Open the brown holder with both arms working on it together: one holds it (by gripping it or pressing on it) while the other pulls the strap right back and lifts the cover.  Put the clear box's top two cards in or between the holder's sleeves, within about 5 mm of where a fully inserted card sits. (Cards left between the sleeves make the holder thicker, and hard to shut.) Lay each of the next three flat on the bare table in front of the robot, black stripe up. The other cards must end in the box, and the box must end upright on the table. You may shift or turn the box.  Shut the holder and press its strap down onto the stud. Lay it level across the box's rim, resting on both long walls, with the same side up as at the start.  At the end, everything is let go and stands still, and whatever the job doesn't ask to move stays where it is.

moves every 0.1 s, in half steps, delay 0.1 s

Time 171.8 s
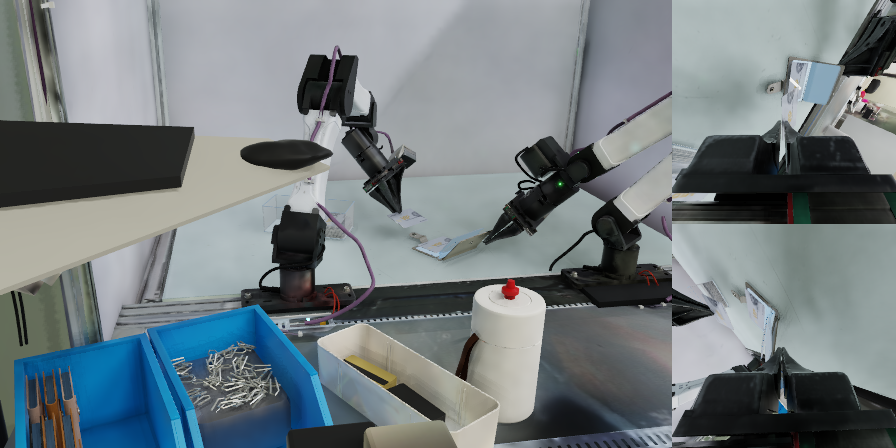C520 R580626565442572538560569460000 L539620590563572472554433449003

L553512476493520481498
L543510475496512484498
L535504479498506486498
L536508483498504488498
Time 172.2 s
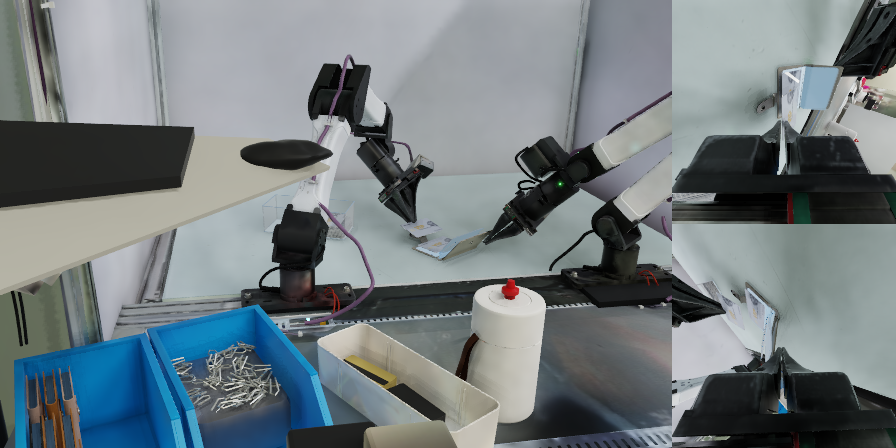C520 R580626565442572538560569460000 L546624588563569465546430446003

L536512481496502488498
L531514479495502491498
L527516478493500491498
L525518480493500493498
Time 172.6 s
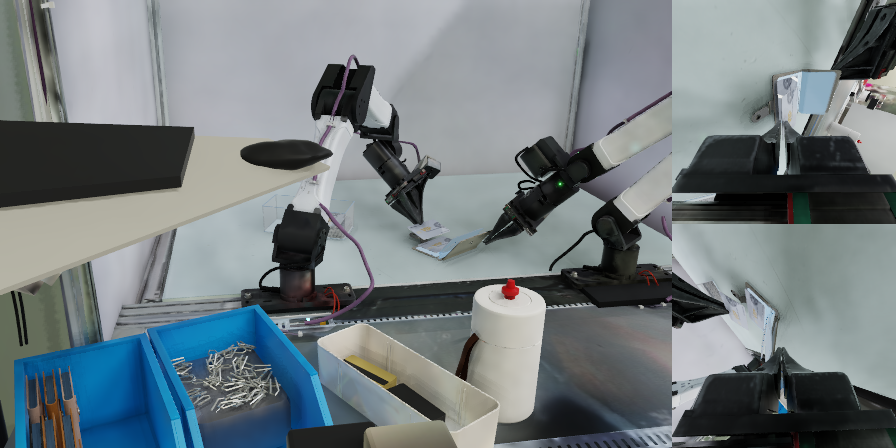C520 R580626565442572538560569460000 L550624587564568465544430444003

L525518478493498493498
L525518478493498493498
L519514481493500493498
L516508484493500493499
